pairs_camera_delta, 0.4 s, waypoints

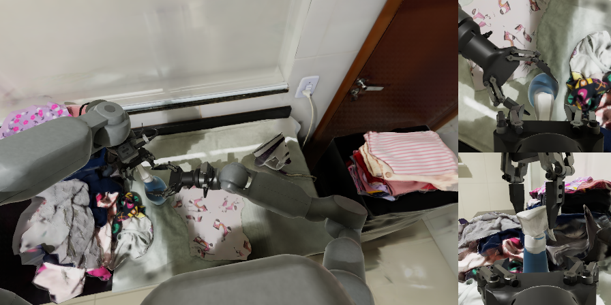R -280 100 860, -98 7 20, 4 -87 48, 89. L -284 69 801, 1 48 88, -78 55 -30, 67. Camera 958, 0 -48 -88

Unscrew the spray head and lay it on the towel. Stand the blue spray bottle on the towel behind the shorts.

R: position x=-1 y=+1 z=+0 rotation rx=+0.0 ry=-0.2 rz=-0.4 grip=-40 | L: position x=+1 y=+0 z=+0 rotation rx=+0.1 ry=+0.2 rz=+0.6 grip=-41
